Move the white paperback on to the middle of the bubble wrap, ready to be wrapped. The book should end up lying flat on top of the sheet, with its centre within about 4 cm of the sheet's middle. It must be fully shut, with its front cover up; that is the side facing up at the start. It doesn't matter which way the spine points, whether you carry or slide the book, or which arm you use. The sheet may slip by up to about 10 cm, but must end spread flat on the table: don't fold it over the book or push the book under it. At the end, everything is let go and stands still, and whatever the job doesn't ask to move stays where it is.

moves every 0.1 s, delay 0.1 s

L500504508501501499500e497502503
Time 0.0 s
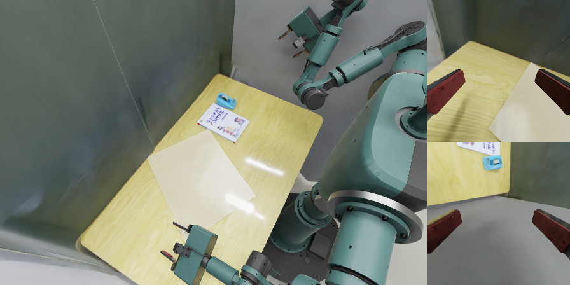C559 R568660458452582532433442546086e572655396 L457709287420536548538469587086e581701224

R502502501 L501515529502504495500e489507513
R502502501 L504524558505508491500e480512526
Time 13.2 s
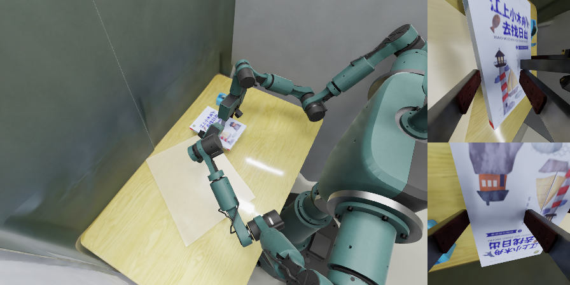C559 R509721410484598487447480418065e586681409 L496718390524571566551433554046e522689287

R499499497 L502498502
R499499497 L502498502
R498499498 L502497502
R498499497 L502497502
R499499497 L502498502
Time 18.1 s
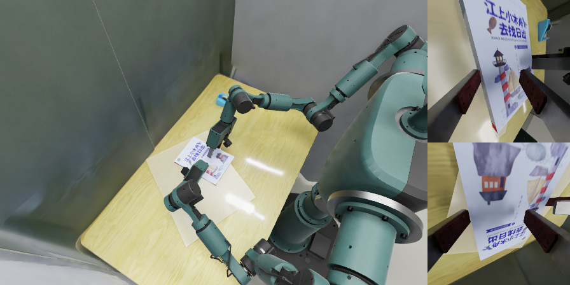C559 R494722372472591468453458422065e584677393 L481722351524571566550433554046e518699262

R495502486498499501500 L498503490
R495502486497499501500 L498503491
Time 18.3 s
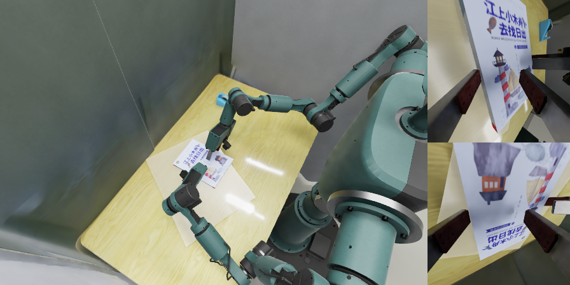C559 R493723370472590467453457423065e584677393 L480723348524571566550433554046e518700261

R495501487 L498502492
R495501488498500502500 L498502493
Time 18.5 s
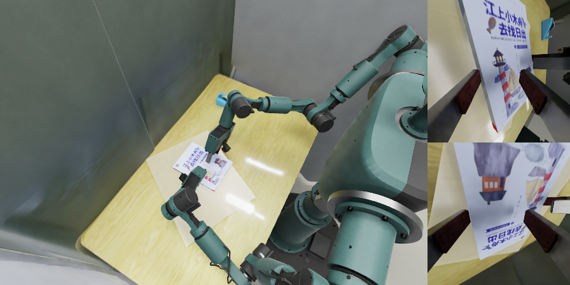C559 R492724367472590466454456423065e584677392 L480724346524571566550433555046e518700259

R496501489 L498502493
R496501490 L499501494
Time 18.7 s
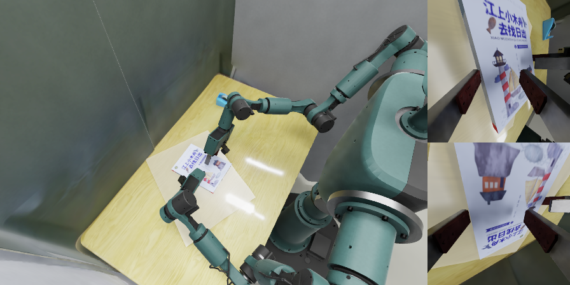C559 R491724365470589465454455423065e584676391 L479725344524571566550433555046e518701258

R497500491498500501500 L500500496
R497501492 L499501497
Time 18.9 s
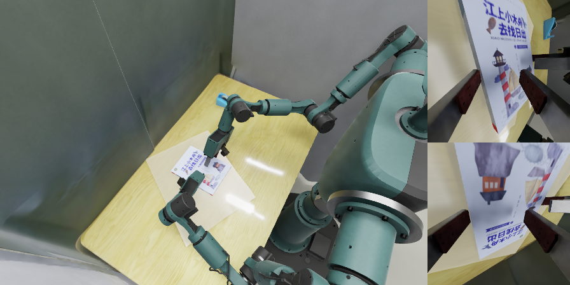C559 R491725364470589465454454424065e584676391 L478725342524571566550433555046e518701257

R497501493 L500502497
R497501494 L500502497
